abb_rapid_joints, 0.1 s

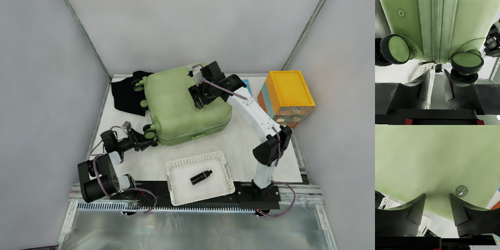R joints 35 107 117 -60 -4 -5, 363 -33 260, 47 43 -77, 68 -74 -1, 57. L joints 23 74 13 26 79 -56, 227 210 129, 53 -84 -10, 7 -8 99, 30. Camera -161 2 956, 49 3 -87, 1 -100 -3
T_ROB_R: MoveAbsJ [34.7,106.8,116.6,-60.4,-4.2,-4.9], vmax, fine, tool0;
T_ROB_R: g_MoveTo 56.7;
T_ROB_L: MoveAbsJ [22.6,74.3,13.3,26.1,78.6,-56.1], vmax, fine, tool0;
T_ROB_L: g_MoveTo 30.4;

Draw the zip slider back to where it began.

T_ROB_R: MoveAbsJ [34.7,106.6,113.4,-60.1,-4.1,-5.0], vmax, fine, tool0;
T_ROB_R: g_MoveTo 57.8;
T_ROB_L: MoveAbsJ [21.7,73.9,13.8,27.8,77.4,-58.6], vmax, fine, tool0;
T_ROB_L: g_MoveTo 31.7;
